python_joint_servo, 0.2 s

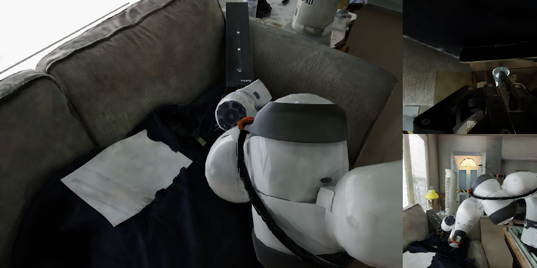R joints 42 91 -50 -105 39 186 60, 649 -255 124, 39 -72 -58, 88 48 0, 13. Camera 213 398 818, 46 -48 -74, -72 -69 0
arm.servo_j([0.737, 1.587, -0.878, -1.832, 0.683, 3.240, 1.043])
arm.gripper.move(0.013)

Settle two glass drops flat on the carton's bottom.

arm.servo_j([0.703, 1.639, -0.890, -1.791, 0.675, 3.303, 1.038])
